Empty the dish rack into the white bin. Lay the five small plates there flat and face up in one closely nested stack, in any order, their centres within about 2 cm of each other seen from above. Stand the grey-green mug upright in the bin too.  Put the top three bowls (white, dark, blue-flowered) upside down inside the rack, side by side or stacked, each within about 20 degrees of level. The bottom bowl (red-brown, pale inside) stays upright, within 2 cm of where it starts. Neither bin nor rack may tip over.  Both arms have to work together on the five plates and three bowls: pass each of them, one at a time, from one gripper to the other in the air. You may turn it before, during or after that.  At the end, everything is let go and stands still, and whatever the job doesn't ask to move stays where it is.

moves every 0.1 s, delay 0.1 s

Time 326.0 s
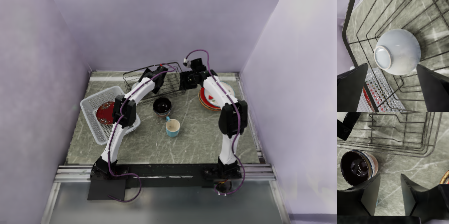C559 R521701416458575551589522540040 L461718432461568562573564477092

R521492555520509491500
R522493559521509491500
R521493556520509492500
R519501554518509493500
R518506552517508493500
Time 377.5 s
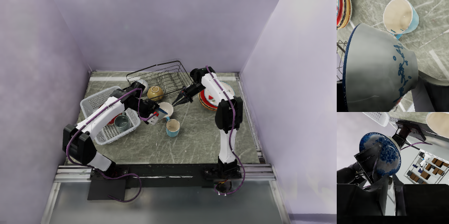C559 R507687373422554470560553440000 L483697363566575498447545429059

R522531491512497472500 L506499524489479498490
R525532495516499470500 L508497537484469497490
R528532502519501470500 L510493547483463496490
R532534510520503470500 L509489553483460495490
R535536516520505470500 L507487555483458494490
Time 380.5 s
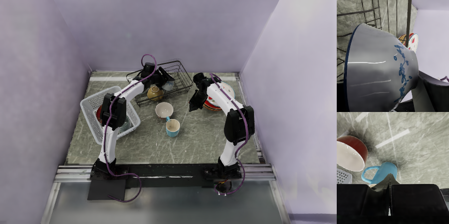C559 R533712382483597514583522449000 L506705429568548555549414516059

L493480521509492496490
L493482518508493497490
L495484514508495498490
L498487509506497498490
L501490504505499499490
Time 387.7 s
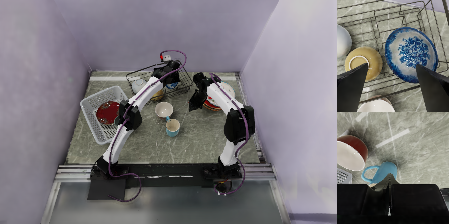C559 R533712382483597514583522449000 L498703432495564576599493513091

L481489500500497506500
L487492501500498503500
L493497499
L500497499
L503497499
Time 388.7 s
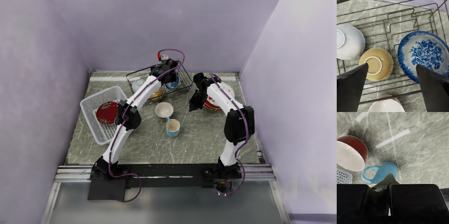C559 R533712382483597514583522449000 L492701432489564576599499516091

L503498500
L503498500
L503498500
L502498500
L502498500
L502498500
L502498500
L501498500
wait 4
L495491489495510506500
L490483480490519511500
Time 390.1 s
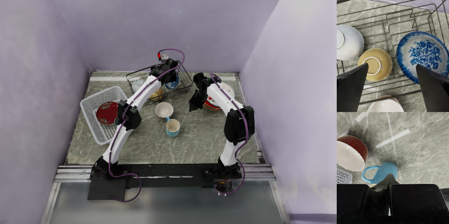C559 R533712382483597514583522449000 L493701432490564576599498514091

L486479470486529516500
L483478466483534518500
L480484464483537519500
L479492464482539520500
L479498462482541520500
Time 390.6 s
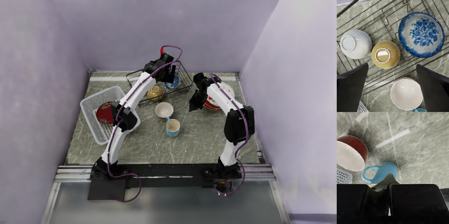C559 R533712382483597514583522449000 L489689421506573568597513478091

L481499460483542518500
L482502458484544516500
L483502457486545514500
L484501457489546511500
L486500457491547509500
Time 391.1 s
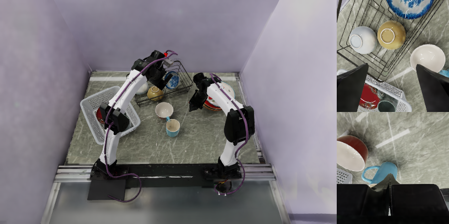C559 R533712382483597514583522449000 L482685407521584550572521434091

R497498510506497495532 L488501457493547506500
R494496520511494491532 L491501458494548504500
R491493529516491487527 L493504457496548502500
R488492536519490484500 L494504456497548499500
R486495539520490482500 L495506453498548496500
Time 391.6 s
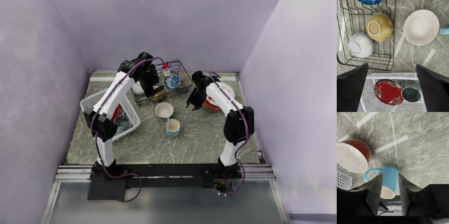C559 R532708386488596524587522455032 L476681392539586532528522407091

R488498541520491480500 L497503453500547494500
R488496541520492479500 L499503452503547491500
R488492542521492479500 L502503451504546488500
R487488543522493479500 L503503450506545485500
R486487543523494479500 L504501451508543483500
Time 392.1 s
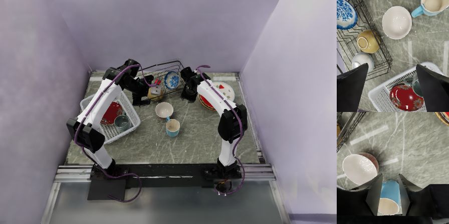C559 R526703397503590544594512469032 L472679376558580514482530406091

R485486543523495479500 L505499450510542480500
R484485542523496479500 L507497449511540478500
R483483542524498479500 L508499462506530482500
R483481542524499479500 L509502476501520487500
R482480543525500479500 L510504488496512492500
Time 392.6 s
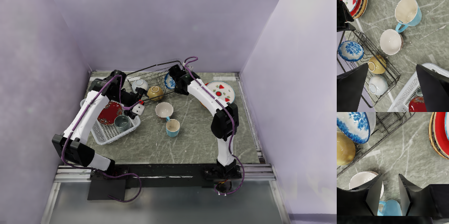C559 R519697409516575564597499477032 L472675363574567502455552427091

R482480543525502479500 L507509492493507495500
R487490547525503480500 L505511492491504497500
R491500550524504482500 L504512493490503497500
R496504539518504486500 L503512494490502498500
R497503526512504491500 L502511497492501499500
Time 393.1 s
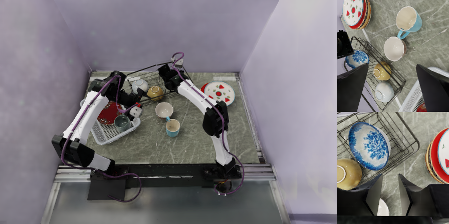C559 R514694423528553580596486476032 L473676361577564496453552429091

R499501515508503494500 L501507498495500500500
R499498510506503496500 L500501498
R498499508506503497500
R498501507505503497500
R497502506504502498500
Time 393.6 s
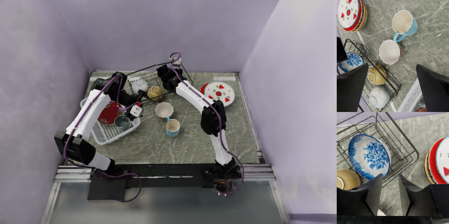C559 R515693426532548582595484473032 L473678361577564493453549427091

R496503503
R496501501
R497498499
R498497499
hold
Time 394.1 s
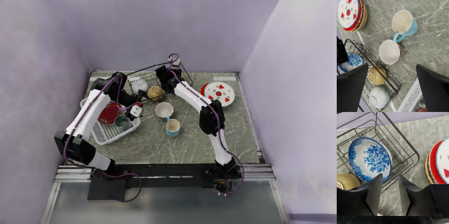C559 R514694427533546583594483472032 L473678361577564493453549427091

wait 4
R501502501
R502505502
R503508504500499499500
R504512506
R507517509
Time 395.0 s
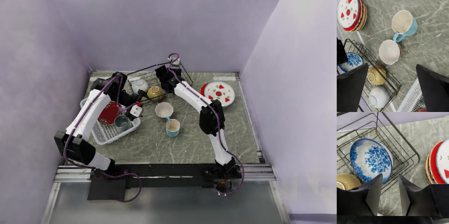C559 R513693427532544584595483472032 L473678361577564493453549426091

R509521510
R508523511
R510525513
R510528512
R509529511497499499500
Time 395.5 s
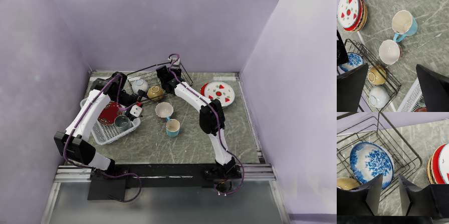C559 R515696430533543584594484471032 L473678361577564493453549426091

R507527509496499499500
R505523507497499500500
R505520505497499500493
R504516504497499500493
R504515503497499500495
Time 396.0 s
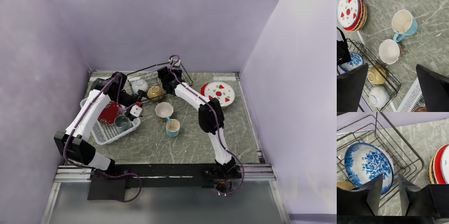C559 R515699432533542584594483471026 L473678361577564494453549426091

R505516502496499500500
R505516502496499500500
R505515502497499500500
R503512500497499499491
R500507499499499500491
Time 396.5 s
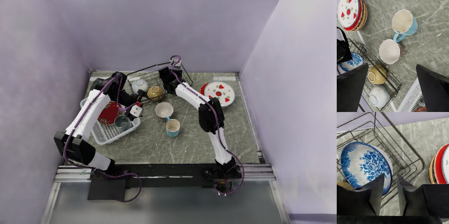C559 R517703433533545583594482472023 L473678361577564494453549427091

R498501500500499500493
R498498500
R498496500
R499496500
R499496500501500500492
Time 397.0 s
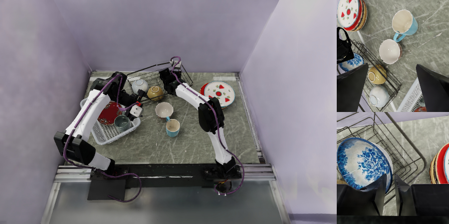C559 R517704433533545583594482473017 L473678361577564494453549427091

R499496500501500500492
R499496500501500500495
R500497500
R501497500
R501497500
R501497499500501500492
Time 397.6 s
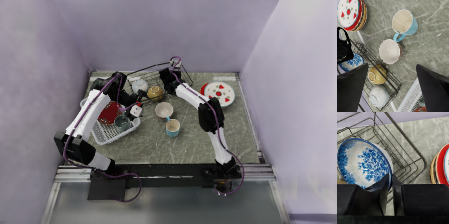C559 R517704433532545583595482473008 L473678361577564494453549427091

R501497499500501500492
R501498499500501500494
R501498499500500500494
R501498499500500500494
R501493499
R501488499
R501476499
R501465499
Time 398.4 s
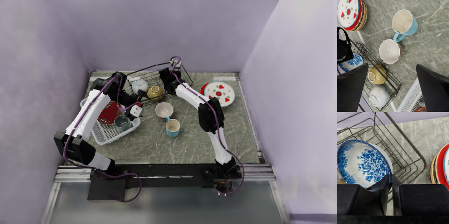C559 R517703433533545583594481473006 L473678361577564494453549427091

R501452497
R501442498
R502436495
R504437491
R507460475494496504495
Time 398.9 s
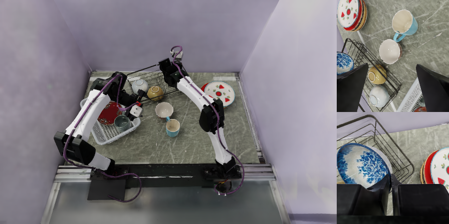C559 R517681432532544584595483473006 L473678361577564494453549427091

R510482462486493508495
R508506453477488513495
R503505449474486521495
R500500452474488527495
R496500453474490530495
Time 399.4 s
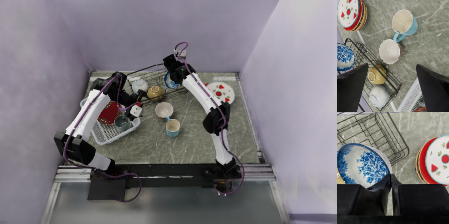C559 R520683418517567572599488488006 L473678361577564494453549427091

R490505452472491531495
R484509449469492531495
R481509447468493532495
R480506446467495532495
R479503445467497532495
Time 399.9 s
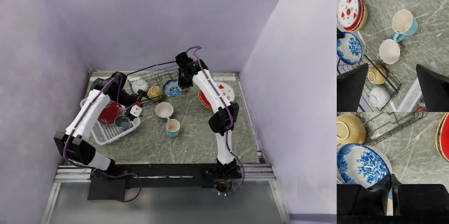C559 R519690404489590543599515494006 L473678361577564494453549427091

R478499444466499532495
R477496444466501532495
R475492444466502532495
R473488444465504532495
R472484444465505533495
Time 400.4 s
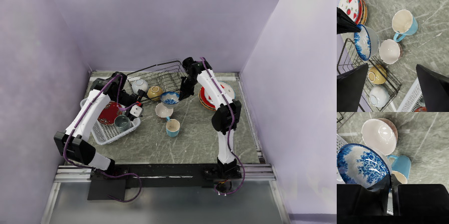C559 R515697388464593506591536481006 L473678361577564494453549427091

R470481444465506533495
R469479444464507533495
R464476445468507532495
R461475446472508530495
R468472461481506525495
